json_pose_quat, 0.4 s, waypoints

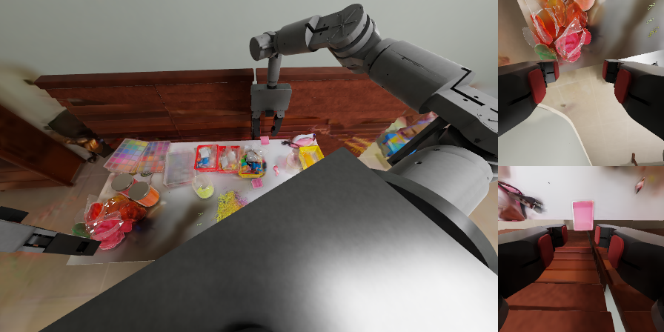R 636 -463 32, 0 1 -100, 50 86 1, 76. L 448 372 216, 0 2 -100, -71 -70 -1, 106. Base. Head -32 58. Camera 131 -31 726, 45 -28 -85, -53 -85 0
{"right": {"position": [0.636, -0.463, 0.032], "rotation": [0.000, 0.261, 0.965, 0.004], "gripper": 0.076}, "left": {"position": [0.448, 0.372, 0.216], "rotation": [0.006, -0.923, 0.385, 0.005], "gripper": 0.106}, "base": [0.000, 0.000, 0.000], "head": [-0.557, 1.011]}

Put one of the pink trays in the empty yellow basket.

{"right": {"position": [0.641, -0.465, 0.018], "rotation": [0.001, 0.259, 0.966, 0.003], "gripper": 0.106}, "left": {"position": [0.448, 0.373, 0.216], "rotation": [0.007, -0.923, 0.385, 0.005]}, "head": [-0.555, 1.008]}
